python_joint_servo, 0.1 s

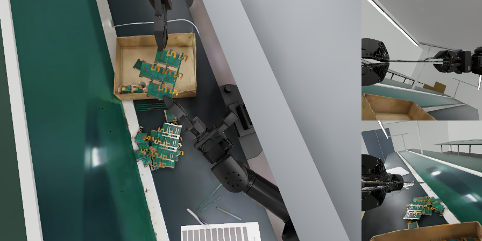R joints -31 -103 56 -117 -153 45 17, 315 -215 290, 29 87 -40, -24 -34 -91, 13. L joints -10 42 -54 -106 -43 -19 22, 347 -72 228, 45 -87 21, -24 -34 -91, 3. Camera 356 117 766, -6 -19 -98, -95 30 0
right.servo_j([-0.540, -1.806, 0.973, -2.044, -2.667, 0.783, 0.291])
right.gripper.move(0.013)
left.servo_j([-0.166, 0.730, -0.934, -1.846, -0.745, -0.325, 0.380])
left.gripper.move(0.003)

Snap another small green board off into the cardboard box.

right.servo_j([-0.538, -1.803, 0.974, -2.048, -2.670, 0.770, 0.287])
right.gripper.move(0.000)
left.gripper.move(0.000)
